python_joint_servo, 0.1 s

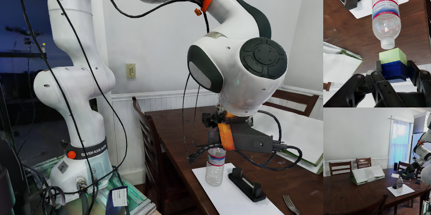R joints -70 0 0 -139 52 112 -135, 303 -333 260, 61 41 -68, -55 84 1, 44. Camera -198 -549 497, 68 67 -30, 70 -71 0
arm.servo_j([-1.216, -0.006, 0.003, -2.431, 0.914, 1.963, -2.349])
arm.gripper.move(0.044)

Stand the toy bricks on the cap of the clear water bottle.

arm.servo_j([-1.215, -0.018, 0.005, -2.424, 0.890, 1.956, -2.352])
arm.gripper.move(0.004)
